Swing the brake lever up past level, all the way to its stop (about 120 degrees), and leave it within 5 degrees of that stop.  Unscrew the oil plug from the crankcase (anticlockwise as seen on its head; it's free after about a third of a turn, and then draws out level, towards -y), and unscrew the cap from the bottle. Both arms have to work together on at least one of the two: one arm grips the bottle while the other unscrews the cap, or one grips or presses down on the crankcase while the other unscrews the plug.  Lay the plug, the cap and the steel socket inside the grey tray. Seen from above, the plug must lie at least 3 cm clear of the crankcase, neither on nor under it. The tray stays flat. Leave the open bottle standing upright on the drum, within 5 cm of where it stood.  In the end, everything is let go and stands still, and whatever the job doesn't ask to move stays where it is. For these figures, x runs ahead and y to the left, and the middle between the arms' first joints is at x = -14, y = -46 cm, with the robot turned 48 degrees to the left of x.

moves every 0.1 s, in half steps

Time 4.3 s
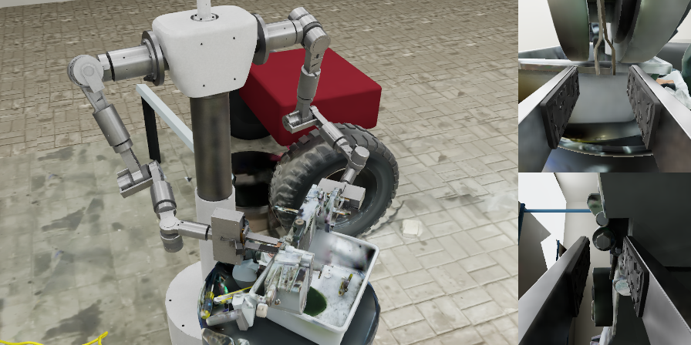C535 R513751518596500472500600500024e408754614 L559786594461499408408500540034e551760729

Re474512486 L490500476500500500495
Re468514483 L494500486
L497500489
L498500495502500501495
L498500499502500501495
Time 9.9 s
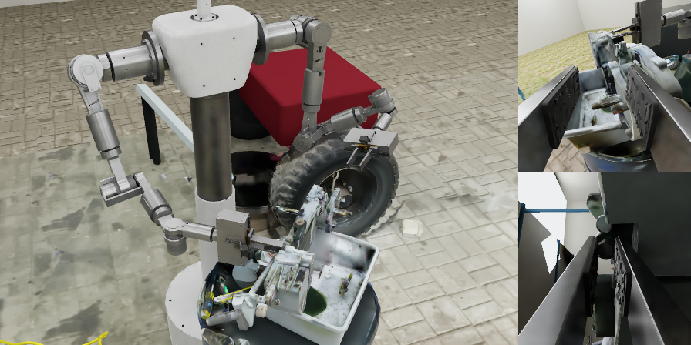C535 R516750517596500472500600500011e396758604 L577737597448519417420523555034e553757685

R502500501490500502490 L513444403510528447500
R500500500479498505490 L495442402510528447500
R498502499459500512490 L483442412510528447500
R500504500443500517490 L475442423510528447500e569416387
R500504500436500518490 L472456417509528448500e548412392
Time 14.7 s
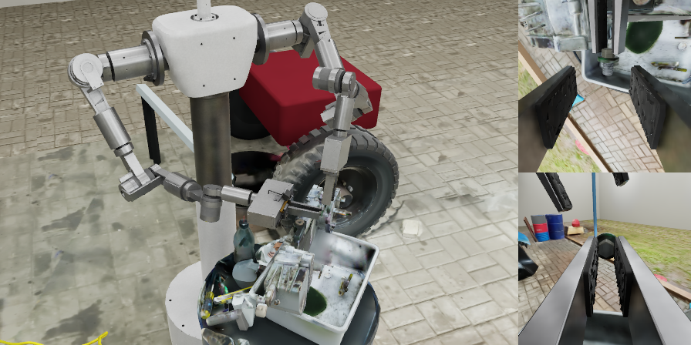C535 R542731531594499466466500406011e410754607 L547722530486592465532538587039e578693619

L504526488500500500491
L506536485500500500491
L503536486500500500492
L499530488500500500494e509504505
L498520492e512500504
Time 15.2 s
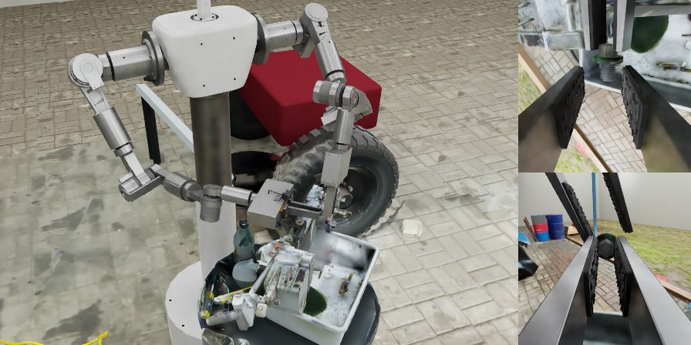C535 R542731531594499466466500406011e410754607 L547730527486592465532538587026e579695620

L500512496
L499506497500500500474
L500502500500500500474
L500500500500500500490
L500500500500500500491
L500500500498500499491
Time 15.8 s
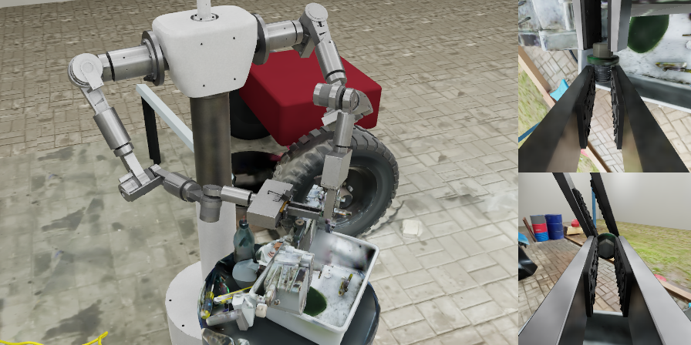C535 R542731530594499465465500406011e410754607 L547732527486593465532538587011e579695620

hold
hold
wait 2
R500500500501500498519
R500502500500500500519
R500500500500500500508
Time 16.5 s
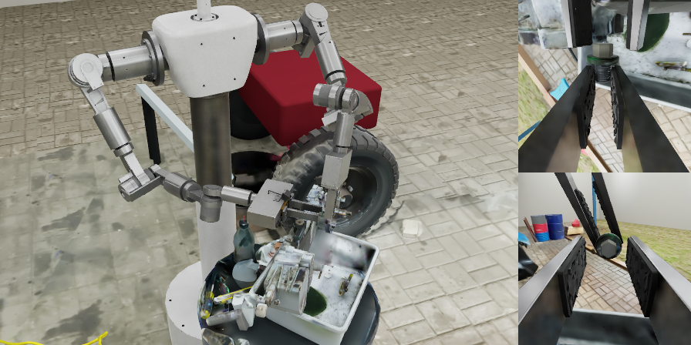C535 R542731530594499466466500406030e410754607 L547732527487592464532538587010e579695620

hold
hold
hold
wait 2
R489500503 L509500496
R476500507 L518502492
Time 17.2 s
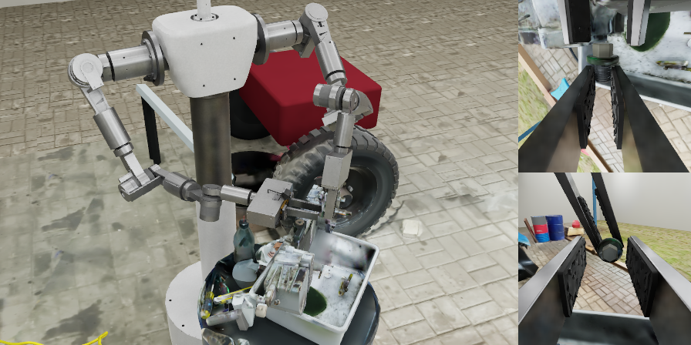C535 R541730531594499466466500406030e408755608 L548732526487592464532538587010e580696620

R447502515499498502500 L532520483
R422506522e427528509 L543534475496500503491
R402514527502494505514e407532505 L544562473494500503491
R387518533502490510514 L539588473492500502491
R382524535501490512517 L526606480494500503491
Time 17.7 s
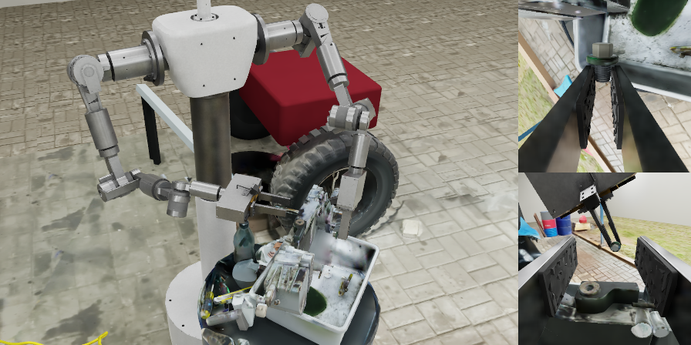C535 R517732538596503472472500404049e388761611 L558747519485590459532544584010e582701624

R381528536501488512513 L517616489
R390548537502486513513 L509622496
R401566538501484514510 L503626499
R408580537501482514511 L502626501
R412588537503482515509 L499626502e485534515
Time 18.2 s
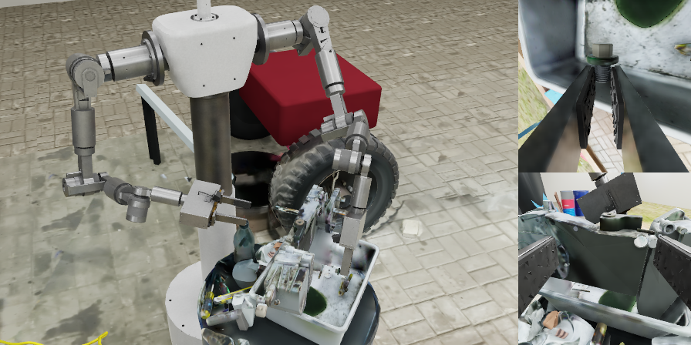C535 R490747549598515486486498401074e359762612 L561780517484590458531544584010e579713629

R409588542503484515511 L499618502e483524507
R406584545503484515509 L502610501
R415578550504484514509 L500584500
R424570553502486513507 L497558501
R458562553502492508500 L497544501
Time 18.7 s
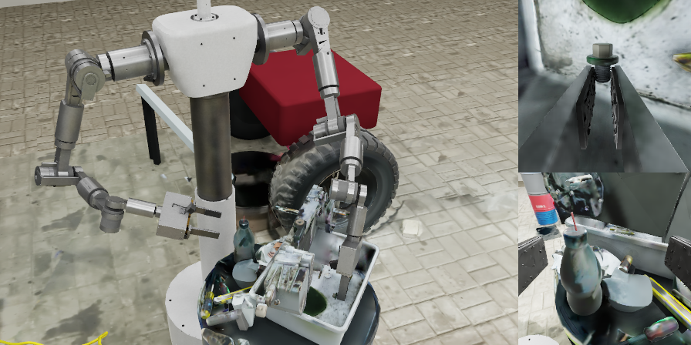C535 R469767560596527500500499400091e338758616 L562804518485590459531544584010e573716628

R491556552501496503500 L498534499
R515560540 L498530499e494494494
R529566527 L498528499e493492492
R525548518 L500518500e496496495
R517528511 L498510499e498500499
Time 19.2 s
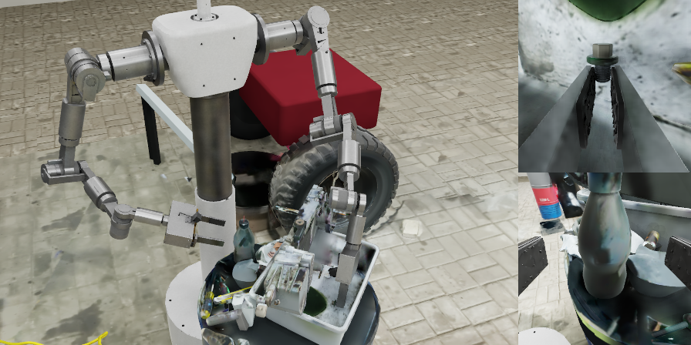C535 R472784570596529502502500400091e340759624 L562812518484590459531544585010e570713625

R508514506 L500506500498500499514
L498502499498500499511e506506506
hold
hold
hold
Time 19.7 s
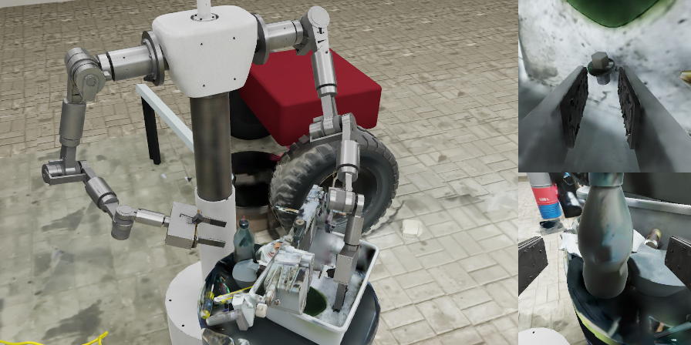C535 R472785570596529502502500400091e341759625 L560812517484589458531545584021e569713625

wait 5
R509504500 L500490500
R518510500 L500478500
R536520501 L501454503
R551526502 L501430503
R553522503 L503406506500500500510
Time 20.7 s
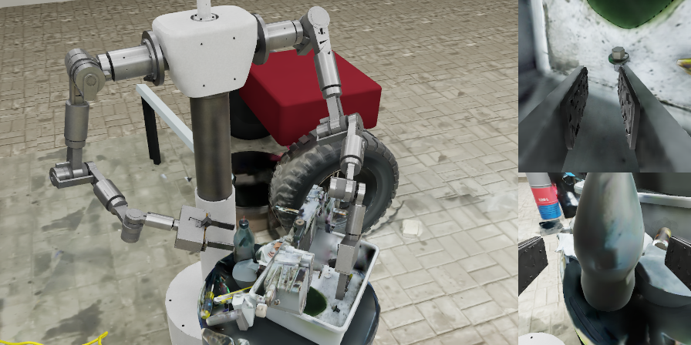C535 R480790571596529502502501400091e348761625 L560799518484589458530545584025e577715628

R551520502 L501386507500500500510
R545516501 L501376507500500500512
R538510500 L500368509500500500510
R527508501 L495366513503498499511
R518504500 L489368517504498497509
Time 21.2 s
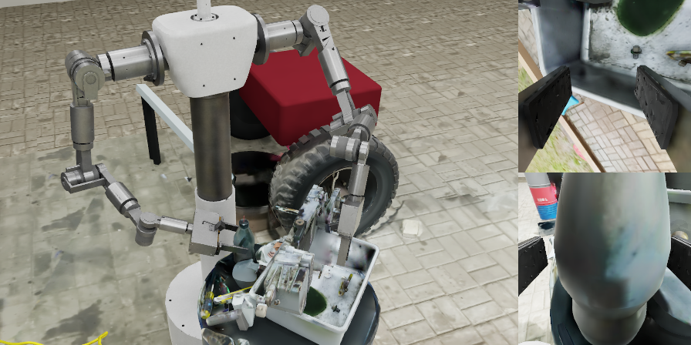C535 R490793572596529502502501400091e357762623 L559765521485590460529543585048e586707628

R509502500500500500494 L475374525508494498506
R502500501500500500494 L464378533513488498500
R500502500500500500488 L451390542514486499500
R500500500500500500488 L439402547515486497500
R500500500500500500488 L422438556517484498500
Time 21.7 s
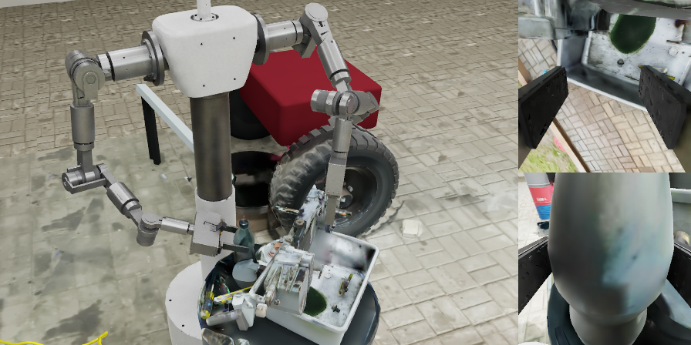C535 R491794571596529502502500400074e357762623 L547736533491595471518530594053e582694621

R500500500500500500488 L404470565517484498500
R499498502502500501488 L392492571520484497500
R501496503500500500494 L388504574520484497500e413514476
R503494506500498500494 L388514574520484497500e410520482
R504494509500500500494 L389520572519484499500
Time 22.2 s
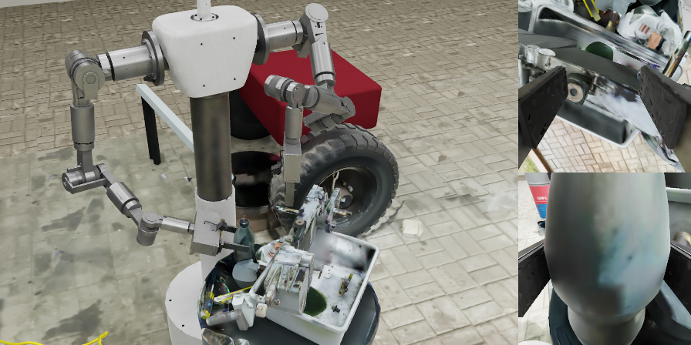C535 R491794572596529502502500400071e357762623 L518736552497599488501512599053e562695615

R504498509500500500504 L394532568514488499500
R504504509 L397544565513490498500
R504504505 L406554561512492499500
R502504501 L414558556510494498500
L437564541507496499500
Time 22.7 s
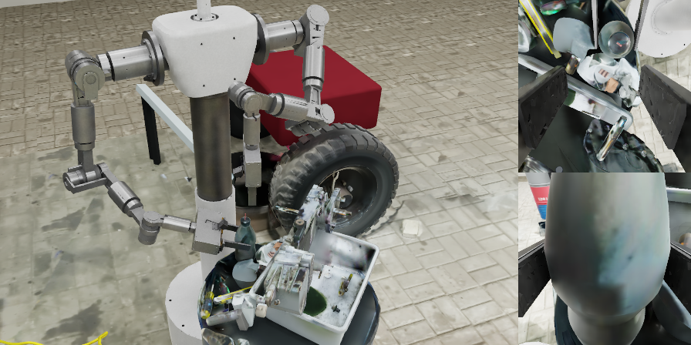C535 R492794574596529502502500400071e358762624 L493749569499600498493501600053e548701615

L456568531
L474552520
L485534510
L494516503
L499504502
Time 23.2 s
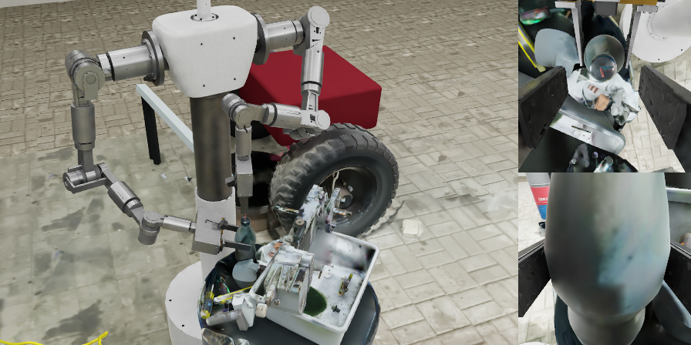C535 R492794574596529502502500400071e358762624 L487759573499600500492500600053e545707617

hold
hold
L502508501
L503516499
L504530500
L506542501
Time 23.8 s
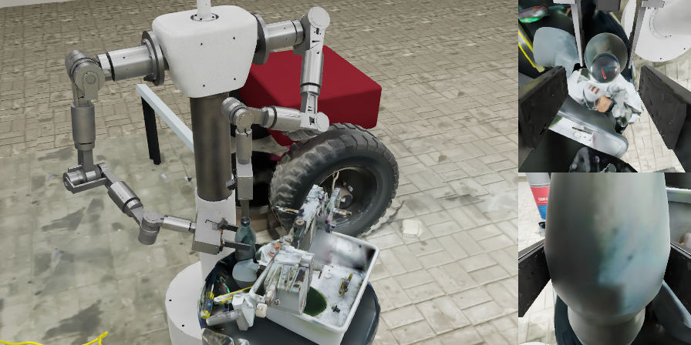C535 R492794574596529502502500400071e358762624 L488762572499600499493501600053e545709618

L504546502499500502495
L504544502499500502495e486544526
L502536501500500500495e479538523
L499530502
L499520502
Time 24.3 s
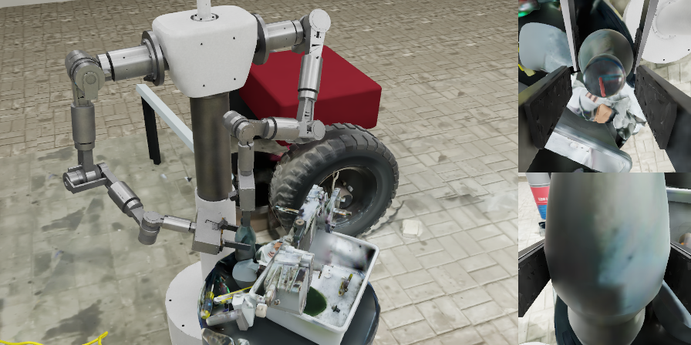C535 R492794574596529502502500400071e358762624 L489773572498600499492501600046e543719624

L500512500
L500506500500500500494
L500502500500500500494
L500500500500500500488
L500500500500500500488
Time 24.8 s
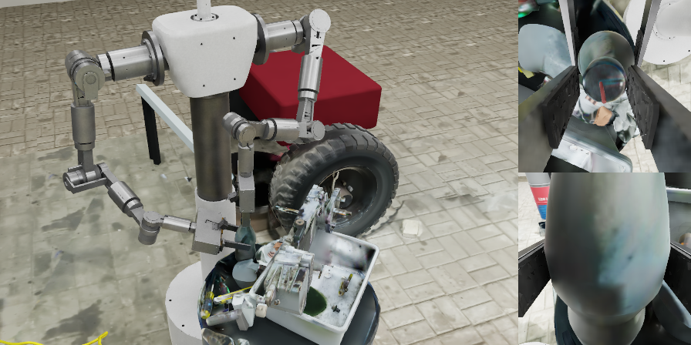C535 R492794573596529502502501400071e358762624 L489774572498600499492501600033e543719624

L500500500500500500488
L500500500500500500488
L500500500500500500488
L500500500500500500494
L500500500500500500494
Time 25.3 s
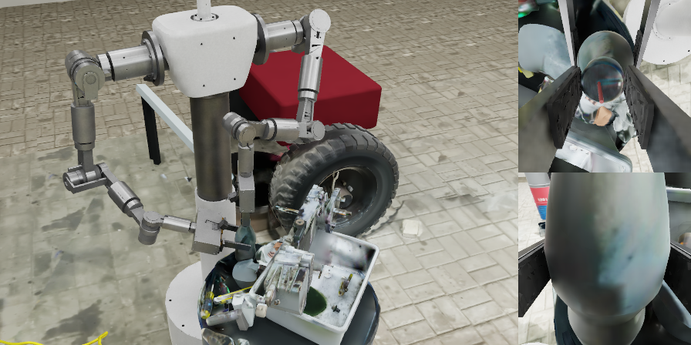C535 R492794573596529502502501400071e358762624 L489774572498600499492501600031e543719624

L500500500500488500494
L500500500502476501504
L500500500502456501500
L500500500500436500500
L500500500500428500500
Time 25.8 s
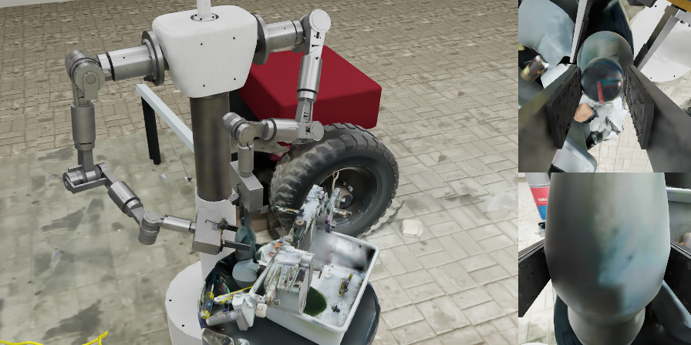C535 R492794573596529502502501400071e358762624 L489774572498600499453500588031e542720625

L500500500502426501500
L500500500502426501500
L500500500500424500500
L500500500500424500500
L500498500502426501500
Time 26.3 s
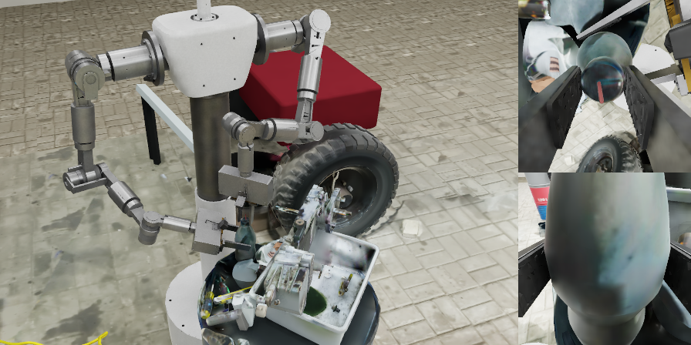C535 R492794573596529502502501400071e358762624 L489774572498600499405499532031e542720625

L500498500502424501500
L500498500500424500500
L500496500500424500500
L500496500502424501500
L500496500502424501500
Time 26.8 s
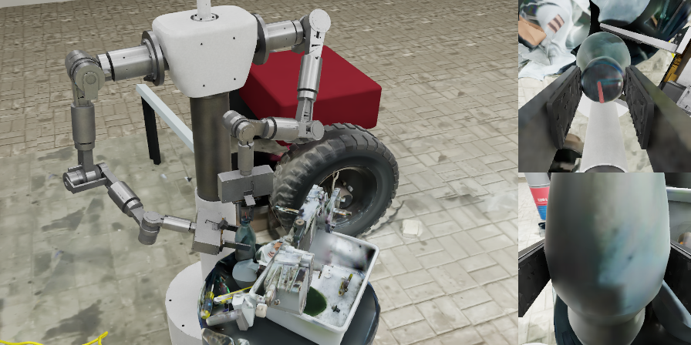C535 R492794573596529502502501400071e358762624 L489772573498600499409498458031e542719624

L500498500500426500500
L500490500500442500500
L500484500502456501500
L502476501500476500500
L502468501500494500500
